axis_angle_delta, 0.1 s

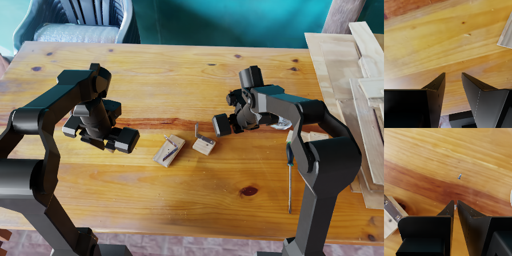R 425 -130 28, 36 13 -92, 32 -95 -1, 4. L 295 237 81, 0 0 -100, -26 -97 0, 25. Camera -115 -11 739, 60 3 -80, 5 -100 0

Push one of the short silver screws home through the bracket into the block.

right position: 0.0 0.0 0.2; rotation: 0.32 -0.95 0.05 10.3; gripper: 0.1
left rotation: 0.01 -0.45 0.89 0.1; gripper: 2.6
